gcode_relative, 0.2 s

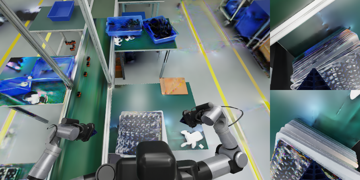R 325 -297 303, 19 24 -95, -86 -42 -28, 0. L 270 332 301, 19 -26 -95, 84 -46 30, 0. Camera 68 48 1243, 50 -1 -87, -4 -100 -1

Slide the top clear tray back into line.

T1 G91 G1 X-11.9 Y3.5 Z-1.3 A3.7 B5.7 C-6.2 S0.0
T2 G91 G1 X3.2 Y-8.6 Z-0.2 A-3.8 B6.2 C6.7 S0.0
